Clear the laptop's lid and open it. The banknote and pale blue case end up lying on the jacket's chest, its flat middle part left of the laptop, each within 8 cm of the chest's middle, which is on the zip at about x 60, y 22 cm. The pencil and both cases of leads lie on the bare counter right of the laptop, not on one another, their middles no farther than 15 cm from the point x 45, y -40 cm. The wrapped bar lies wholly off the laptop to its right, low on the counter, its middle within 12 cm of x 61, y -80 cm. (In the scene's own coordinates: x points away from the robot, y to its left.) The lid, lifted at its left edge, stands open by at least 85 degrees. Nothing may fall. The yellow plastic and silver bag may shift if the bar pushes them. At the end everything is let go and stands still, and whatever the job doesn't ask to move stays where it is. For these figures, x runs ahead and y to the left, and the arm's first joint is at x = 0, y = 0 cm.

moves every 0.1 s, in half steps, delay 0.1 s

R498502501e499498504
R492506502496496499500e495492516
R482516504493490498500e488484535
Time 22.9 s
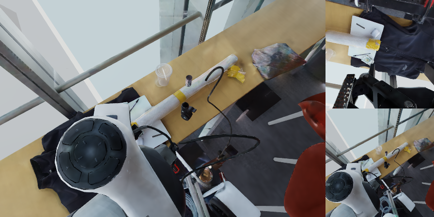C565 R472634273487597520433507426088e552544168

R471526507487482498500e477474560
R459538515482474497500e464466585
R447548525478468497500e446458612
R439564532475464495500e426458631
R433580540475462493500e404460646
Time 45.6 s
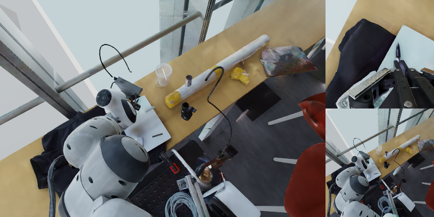C565 R462738361520591537587501451006e470607251

R501500497499500498494
R501500497499500498494
hold
hold
hold
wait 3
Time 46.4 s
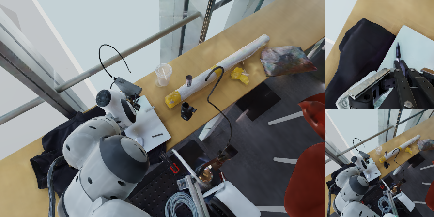C565 R462738361520590537588500452006e470607251

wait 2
R509464495498506501494
R515428493498510501494
R536426482501524502494
R555432468499538504494
R573452453499550504494
R583472446499554504494
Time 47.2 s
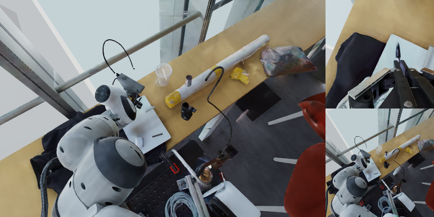C565 R468731360526590535582499443006e469603249

R587482445499558504494
R585486445501558504494
R584484448501558504494
R583482450501558504494
R583482450501558504494
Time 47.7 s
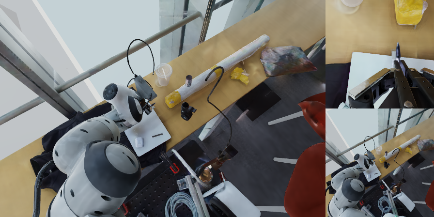C565 R485731352536590524558498418006e468600246

R581484451502558506494
R584484454502558506494
R585486456502558506494
R559486468502542506494
R560488477502538506494
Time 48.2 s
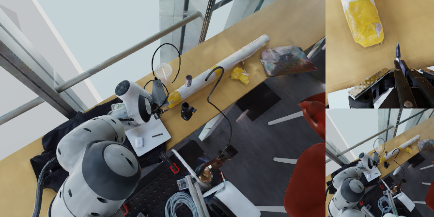C565 R502730345543590511527499404006e468600246

R567492481502540506494
R560492483502536506494
R571496492502534506494
R577498498502534506494
R581500503502532506494
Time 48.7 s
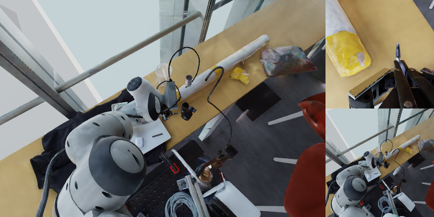C565 R514730342544590502507499400006e471599249

R587504510503530503494
R590506517503530503494
R585510521503528503494
R564510522503522503494
R548522520503518503494
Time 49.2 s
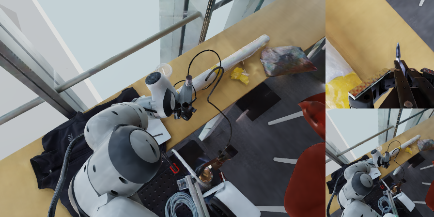C565 R531731343543590495490499400006e477600255

R533532519503514501494
R524538517503512501494
R513532515503508501494
R506534513503506503494
R500532513503506503494
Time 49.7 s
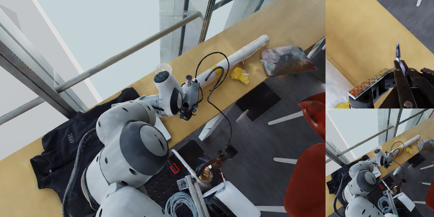C565 R538735344543590492485498401006e480605259

R498530513504506505494
R498528513506506504494
R498526513506506504494
R499526515506504504494
R499526515506504504494
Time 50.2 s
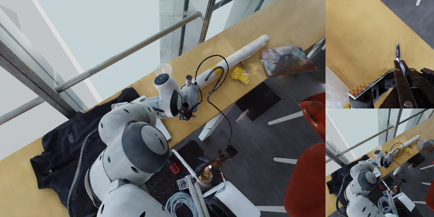C565 R538739343543590491484498401006e481608260

R499522515506504504494
R499516517506504504494
R499510517506504504494
R499508517506504504515
R499506515506504504515
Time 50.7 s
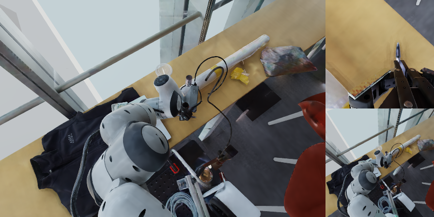C565 R538741343544590491484498401006e481610261

R500506515506504504514
R500506513506504504505
R501504510
R499502504
hold
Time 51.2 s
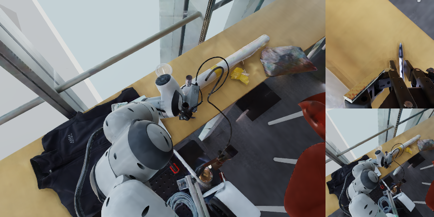C565 R538742345542591492482500402021e483610262

R496498499
R495496497
R497496497
R499494496
R499494496
R499494496
R499496496
R499496496
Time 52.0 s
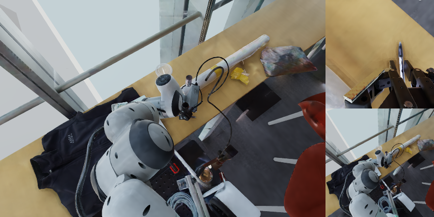C565 R538743346541591493482500402021e483610262

R500498494
R500498494
R502498493
R501498496
hold
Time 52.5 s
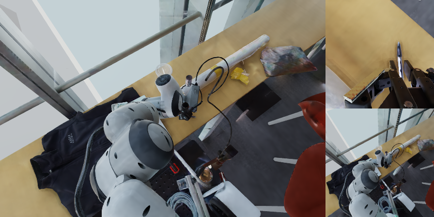C565 R537742345541591493482500402021e483609262

hold
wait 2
R495454504
R489408504
R461392504499490498500
R436392497497480497500
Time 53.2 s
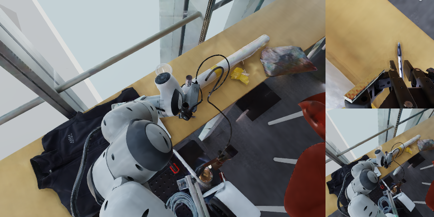C565 R537737347542591494482502402021e481607260

R415426490494470496505
R407458486494466494505
R416480487494464494500
R425490495497462490500
R428492504499460492500
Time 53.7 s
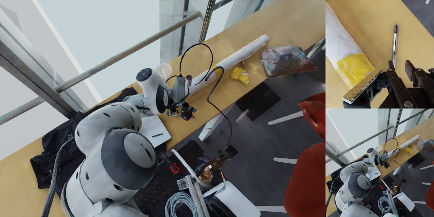C565 R517726346543590502501501400026e473597251

R431492507499462492500
R425490509499462492506
R420490511500460494506
R421490510500460494500
R417492510500460494500
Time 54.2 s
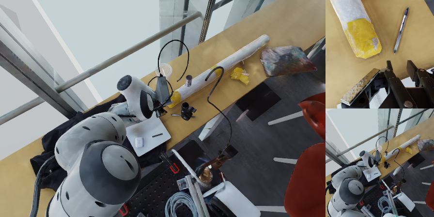C565 R503725347544589511521502402032e468597245

R417492510500460494500
R421494509500462494500
R444494509499472496500
R455496510499476496506
R462496512499478496506
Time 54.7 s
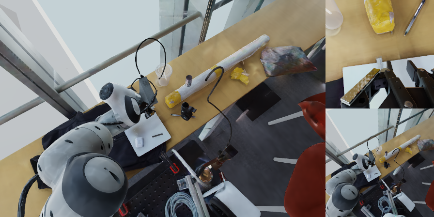C565 R488724347544588521540501409033e463597239

R464496514499480496500
R464496514499480496500
R466498513499482498500
R469498514499484498500
R473498513499486498500
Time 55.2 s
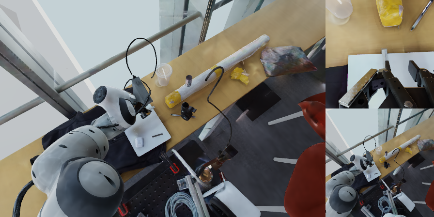C565 R482723347543587525549501413039e462597237

R475498512499488498500
R475498512499488498500
R477500514499488498500
R483500512499490498500
R487500513499492498500
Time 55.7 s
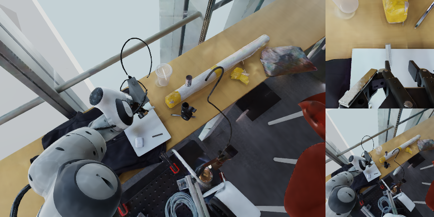C565 R479723347542587527553501415039e462597236

R492500513499492498500
R494500513499494498500
R494500513499494498500
R494502513499494498500
R495502512
R497504509
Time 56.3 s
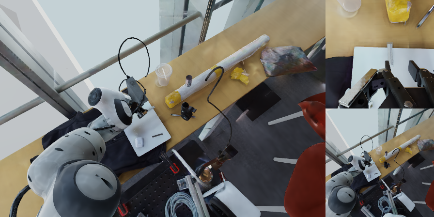C565 R477722348542586528555500416039e461597236

R501504508
R502506506
R503504503
R503504501
hold
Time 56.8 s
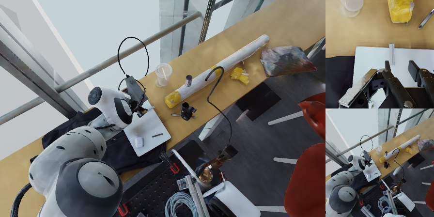C565 R477723349541587528556500417039e462597237

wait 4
R516524512
R528544521500498500500
R534554527
R534556527
R525550526
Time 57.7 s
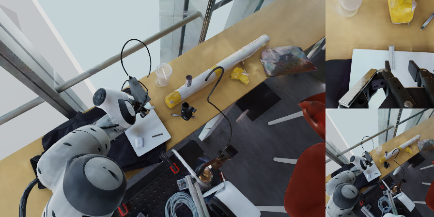C565 R481728350542587528556500417039e463601240

R515542520
R507534517
R502524512
R499520509
R497518505
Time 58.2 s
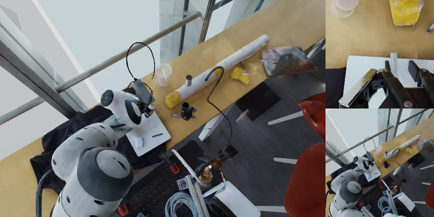C565 R485735353542586528556499417039e465607244

R497520505
R497522503
R497522505
R497516505
R497510505
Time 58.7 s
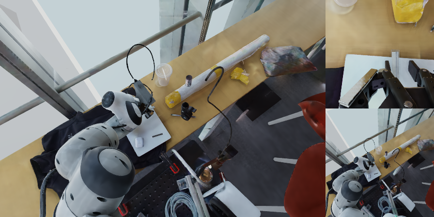C565 R485738353542586528557499418039e465609245

R497506503
R497504503
R498504501
hold
hold
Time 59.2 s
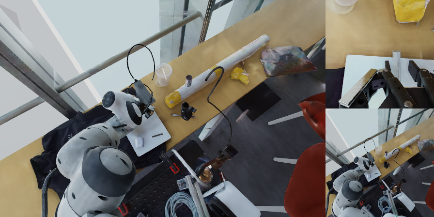C565 R485739354542587528557499418039e465610245

hold
hold
hold
hold
R499502498500498500462
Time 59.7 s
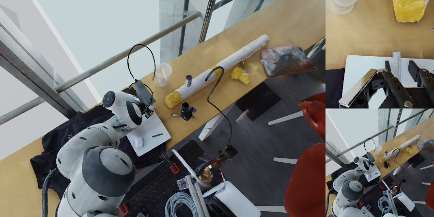C565 R484739354541587528556500417039e465610245

R499502498500498500462
R501502497500498500465
R504504492497500499475
R502502493497500499484
R502502493497500499486
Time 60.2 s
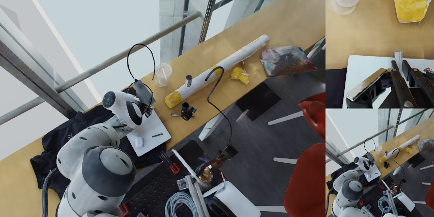C565 R484739354541587529557501418015e465610245

R502502493497500499486
R502502493497500499486
R502502493
R502502493
R502502493
R502502493
R502502493
R502502493
R502502493
R502502493
R502502493
R502502493
R502502493
R502502493
R502502493
R502502493
R502502493
R502502493
R502502493
R510466491497504499490
R517430488497508499490
R547430477497522499490
R570432469500534500490
R559440475503532501490
R567454474504536501490
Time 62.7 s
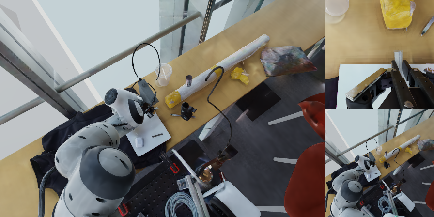C565 R490735351544587523550498413015e465607245

R571462471504542501490
R562466476504538501490
R569468478506540500490
R575468478507544502490
R564468484507540502490
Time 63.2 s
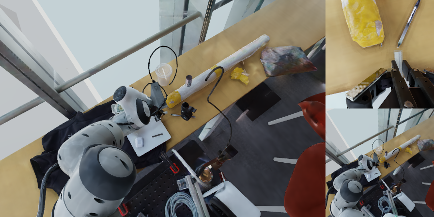C565 R503735345548587513530497405015e466605245

R573470485507542502490
R577472484507546502490
R565470487506540500490
R571472486506542500490
R571474486506542500490
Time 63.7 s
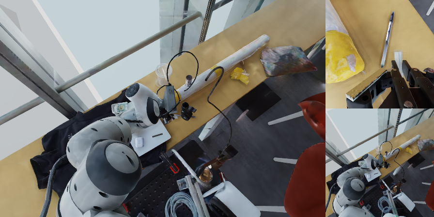C565 R516736339550587501507497400015e469605248

R562474491506538500490
R555486495506532500490
R544494501508528499490
R535498504508522498490
R521504508508516498490
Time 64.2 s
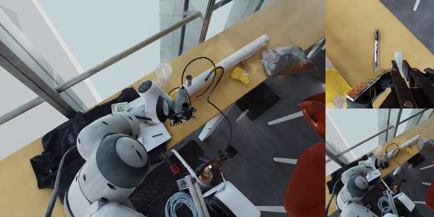C565 R528737335549587491487497401015e472606252

R510508512508512498490
R504508518508508499490
R501506523508506499490
R502504527508506499490
R503502528508506499490
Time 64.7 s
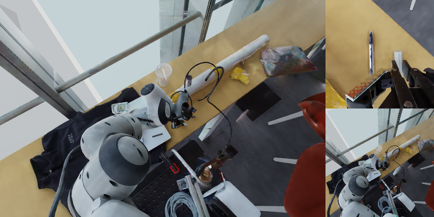C565 R529741333549586489485496401015e472608253

R503502530508506499490
R503496528508504499490
R503490528508504499490
R503490528508504499515
R503490528508504499515
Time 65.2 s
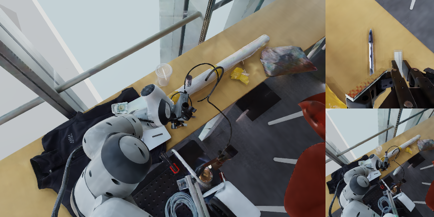C565 R529743333549586489484496401015e473610253

R503490528508504499515
R502490527508504499507
R504490524508504499500
R504490518506502498500
R504490511
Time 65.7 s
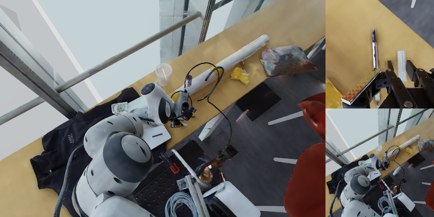C565 R528743335549587490482498402030e473610254

R504492507
R505494503
R504496499
R501496497
R501498497
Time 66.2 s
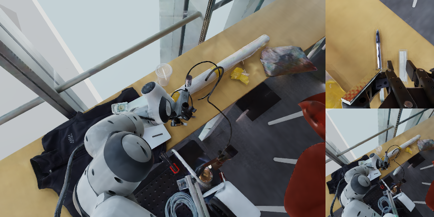C565 R529742337549587491482500402030e473610254

R501496497
R501496497
R501498497
R501498496
R503498495
R503498497
hold
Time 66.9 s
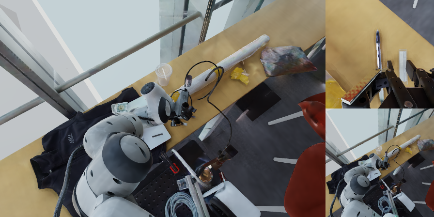C565 R529742336549586491483500402030e473610254

hold
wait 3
R484464497
R469426495501496502500
R445422478499488504500
R421432456496480508500
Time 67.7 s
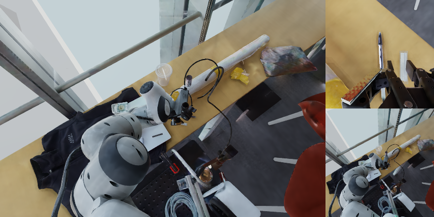C565 R528738338551586493484502401030e471609252

R417450443495476510500
R419466436495472510500
R422474433495468510500
R422480435493468511500
R417482432493466511500
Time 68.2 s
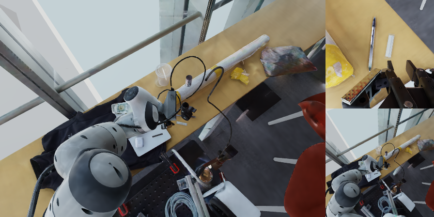C565 R512730330549587502501502400030e464598240

R416480435493466511500
R419480438494468513500
R440482450493476511500
R448484456493480511505
R457484463492482509505
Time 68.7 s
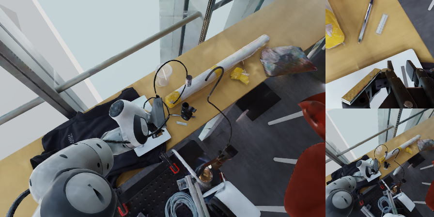C565 R500729321547588509516502401030e461592231

R460486467492482509500
R461488470494484508500
R466490471494486508500
R469490474494488508500
R472492478494488508500
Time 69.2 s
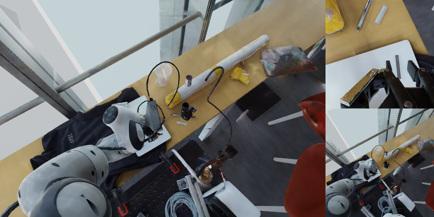C565 R495727317544589512524501403035e460588227

R472492479494488508500
R475492481494490508500
R475490481494490506500
R480492483496492506500
R483492487496494506500
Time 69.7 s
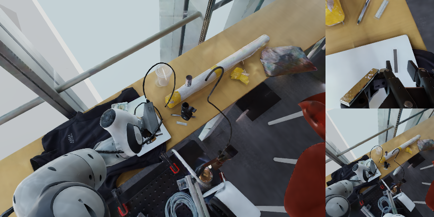C565 R492727315543589514528501404035e460586225

R488494489496494506500
R491494490496496506500
R491494490496496506500
R489494491496496506500
R489494493496496506500
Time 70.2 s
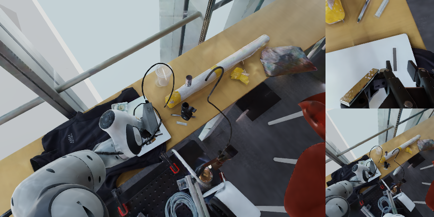C565 R491726315542589514529501404035e460586225

R492496494495498504500
hold
hold
R504504501
R504504501
